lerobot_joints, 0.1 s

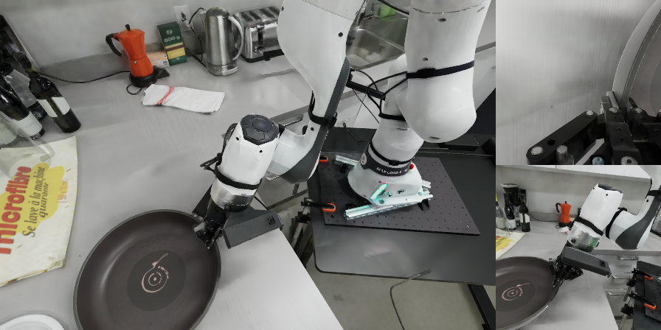R joints 1 17 18 -143 -53 182 125, 470 266 500, 32 24 -92, 74 55 40, 6. Camera 360 507 1100, 5 -64 -77, -100 -7 0
{"j1.pos": 1.1, "j2.pos": 17.1, "j3.pos": 17.7, "j4.pos": -143.1, "j5.pos": -53.4, "j6.pos": 182.2, "j7.pos": 124.6, "grip.pos": 7}

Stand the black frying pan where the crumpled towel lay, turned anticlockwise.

{"j1.pos": -18.4, "j2.pos": 16.2, "j3.pos": 36.5, "j4.pos": -148.6, "j5.pos": -52.0, "j6.pos": 183.2, "j7.pos": 109.0, "grip.pos": 0}
